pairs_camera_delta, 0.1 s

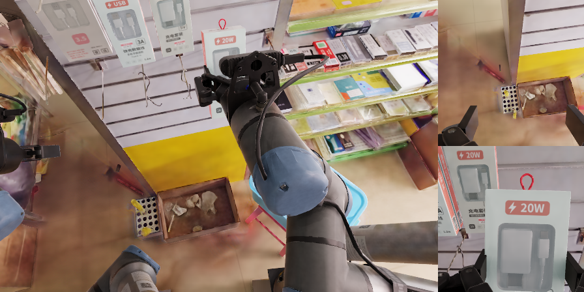R 14 -153 517, -23 -66 72, 97 -19 13, 75. L -444 16 656, -4 -2 100, 100 -9 4, 88. Camera 1869, 0 -46 -89

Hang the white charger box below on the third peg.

R: position x=-57 y=-23 z=-30 rotation rx=+8.0 ry=-2.4 rz=-1.6 grip=-1
